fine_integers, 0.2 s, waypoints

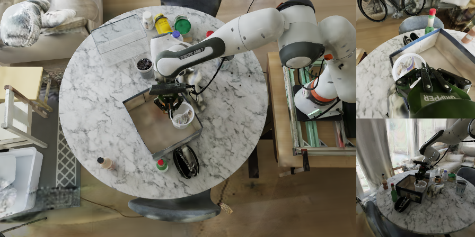R 665 102 126, -11 68 -72, 99 3 -12, 8. Camera 633 463 1232, 0 -30 -95, -100 0 0
66456,10241,12552,-17497,-17254,-5705,752

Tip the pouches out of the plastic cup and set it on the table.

66762,10274,12000,-17217,-17469,-5825,0
